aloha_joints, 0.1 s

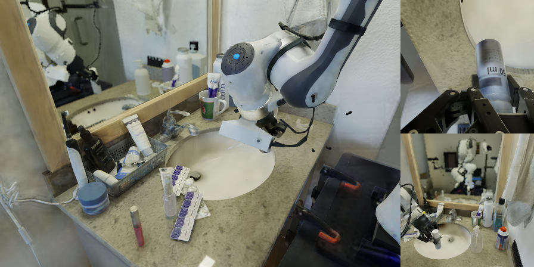R joints 30 5 -22 -152 -57 136 145, 380 -58 113, 1 -61 -80, 100 2 0, 36. Camera 127 571 511, 54 -66 -52, -78 -63 -1
[0.524, 0.092, -0.383, -2.657, -0.992, 2.365, 2.533, 0.41]

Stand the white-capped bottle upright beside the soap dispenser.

[0.449, 0.086, -0.456, -2.671, -1.033, 2.439, 2.514, 0.00]
